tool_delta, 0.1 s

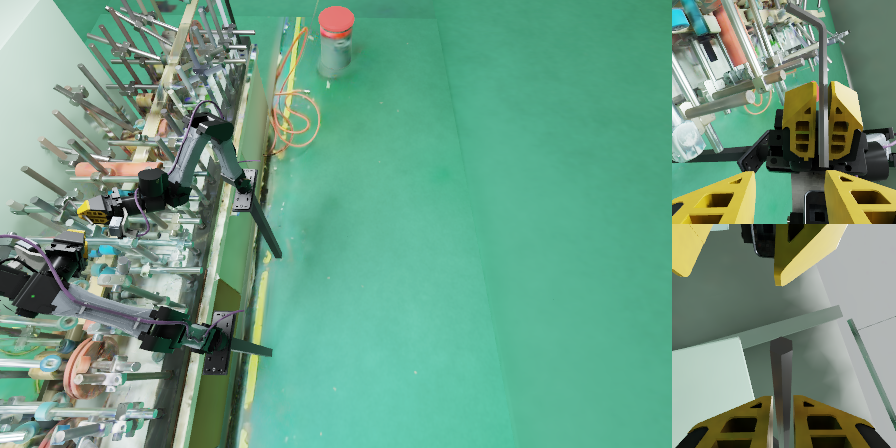R -672 736 375, -77 -45 -46, 34 -89 31, 6. L -656 738 303, -12 39 91, 35 -85 41, 31. Camera 2034, 0 91 42, 100 0 0

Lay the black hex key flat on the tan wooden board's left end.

R500503500499500500494 L494521499492497498501
